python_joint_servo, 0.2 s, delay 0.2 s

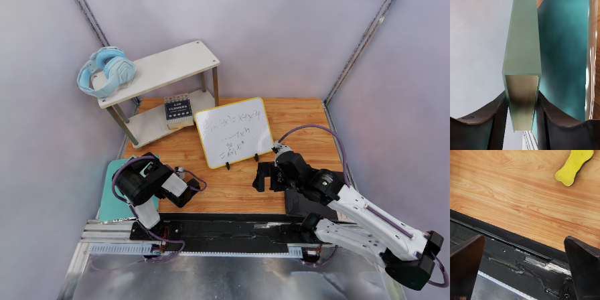R joints 47 50 48 -48 5 37, 156 -129 176, 49 41 -77, 24 -91 -33, 90. L joints -39 102 21 -28 -80 -27, 184 368 53, 57 80 -16, 0 -20 -98, 24. Camera -113 11 861, 51 2 -86, 2 -100 -1
right.servo_j([0.827, 0.881, 0.837, -0.835, 0.081, 0.647])
right.gripper.move(0.090)
left.servo_j([-0.675, 1.787, 0.372, -0.495, -1.402, -0.463])
left.gripper.move(0.024)

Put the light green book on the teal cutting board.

left.servo_j([-0.681, 1.844, 0.331, -0.530, -1.364, -0.466])
left.gripper.move(0.000)
